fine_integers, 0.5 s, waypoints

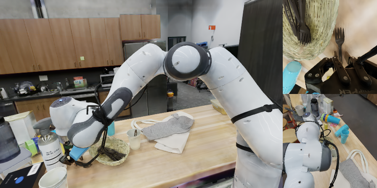R 632 -350 22, 7 -25 -97, 69 71 -14, 29. Camera 444 220 470, -26 -93 -27, -95 29 -8
63193,-35031,2170,10931,27578,-3156,2874

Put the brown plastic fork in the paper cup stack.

63697,-35293,1973,10955,27505,-3150,2830
